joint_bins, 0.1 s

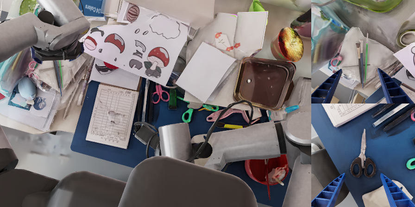R joints -70 -25 96 -114 130 -73 135, 177 -2 40, 4 8 -100, 93 -38 1, 78. L joints -64 62 -80 -78 -102 -79 -151, 349 378 79, -18 26 -95, 43 -85 -32, 76. Camera 118 18 1152, 17 5 -98, 26 -96 0

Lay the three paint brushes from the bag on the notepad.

129 128 129 130 128 129 127 198 128 128 128 128 128 128 128 189
